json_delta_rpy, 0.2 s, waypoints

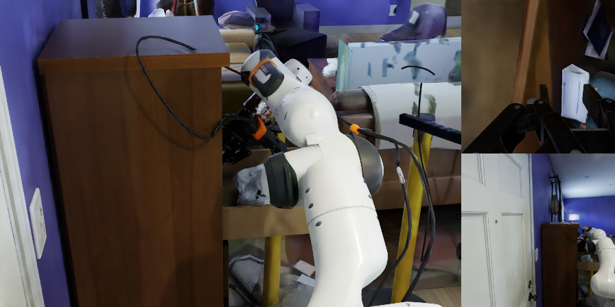R 703 348 61, -22 66 -71, -34 63 69, 42. Camera -639 126 749, 89 11 -44, 12 -99 0

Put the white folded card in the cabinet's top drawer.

{"arm": {"position": {"x": 3.2, "y": 10.7, "z": 4.6}, "rotation": {"roll": 1.9, "pitch": -1.1, "yaw": 0.6}, "grip": 0.49}}
